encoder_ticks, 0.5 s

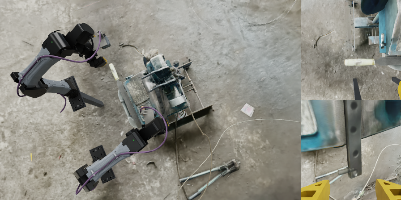R joints 12 92 87 -52 3 -71, 400 -152 941, 53 6 -84, 84 -14 52, 42. L joints 13 78 99 -83 6 11, 279 275 1031, 47 -1 -88, -1 -100 1, 93. Camera 356 -130 1962, 5 11 -99, 91 -41 0
2188,3100,3037,1453,2084,1236,42,2191,2933,3170,1102,2120,2178,93

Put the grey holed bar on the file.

2195,3109,3045,1456,2092,1230,42,2191,2933,3170,1102,2120,2178,93
